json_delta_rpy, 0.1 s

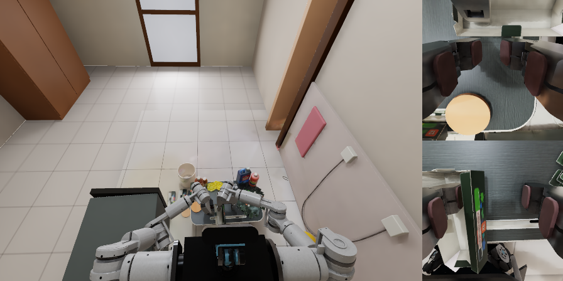R 482 -103 16, 0 -4 -100, -2 -100 4, 101. L 460 11 36, 0 -26 -97, -100 0 0, 39. Camera -86 66 1549, 65 -3 -76, -3 -100 2

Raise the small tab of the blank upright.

{"left": {"position": {"x": -0.3, "y": -1.9, "z": 0.0}, "rotation": {"roll": -0.5, "pitch": -0.2, "yaw": 0.1}}}
